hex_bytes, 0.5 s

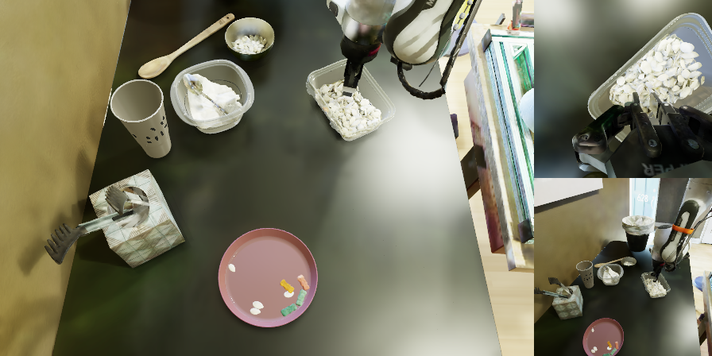R 179 754 602, 0 100 0, -27 0 -96, 23. Camera 817, 0 89 45, 100 0 0

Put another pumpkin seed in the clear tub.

71EAA36CB800800800BFB
